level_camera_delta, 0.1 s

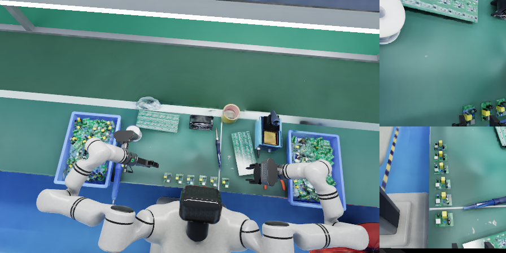R 281 1047 116, -48 88 5, 10 -1 100, 45. L -160 1053 156, 45 89 -4, 89 -45 -10, 40. Camera 1166, 1 95 31, 100 -1 0

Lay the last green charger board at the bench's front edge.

R500500500500500500499 L479496501497499496499
